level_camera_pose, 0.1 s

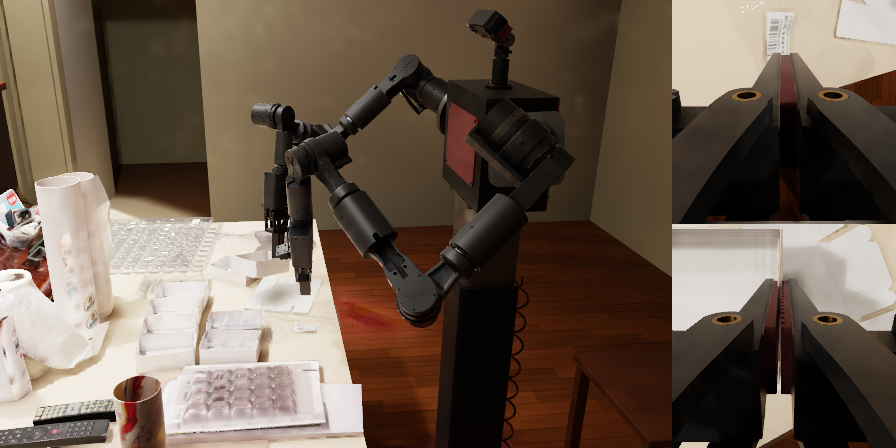R -155 646 1539, -7 98 -18, 62 19 76, 1. L -67 610 1254, 1 90 43, 1 -43 90, 0. Camera 745, 0 34 94, 100 0 0
R461662635493598482562519576001 L483653564501590543501457590000

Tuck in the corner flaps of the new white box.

R461662634493598483566518573002 L484652560501590543501457590000
